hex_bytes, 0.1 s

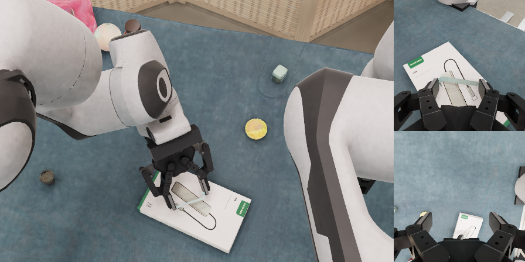R 227 701 270, -1 100 -3, -17 -3 -98, 85. L -17 947 282, 29 72 -63, -90 -2 -44, 60. Camera 1003, 0 91 40, 100 0 0

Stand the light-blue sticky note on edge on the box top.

8008008008008008000067FD80380380080080069C
